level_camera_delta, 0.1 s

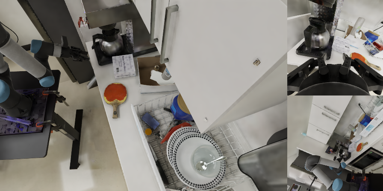R -362 932 761, 83 53 20, 38 -26 -89, 60. Camera 1076, 0 89 46, 100 0 0

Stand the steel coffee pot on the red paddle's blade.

R493495508503500497501
